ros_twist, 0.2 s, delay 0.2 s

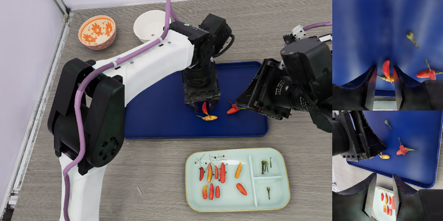R 327 -21 104, 53 54 -65, -2 -76 -65, 27. L 365 83 18, 15 4 -99, 14 -99 -2, 29. Camera 0 0 704, 44 22 -87, 10 -97 -20

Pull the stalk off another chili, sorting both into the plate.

right_twist: {linear: {x: 0.000, y: 0.000, z: 0.000}, angular: {x: 0.00, y: 0.00, z: 0.00}}
right_gripper: {position: 0.028}
left_twist: {linear: {x: 0.002, y: -0.002, z: 0.025}, angular: {x: -0.05, y: 0.00, z: 0.01}}
left_gripper: {position: 0.007}
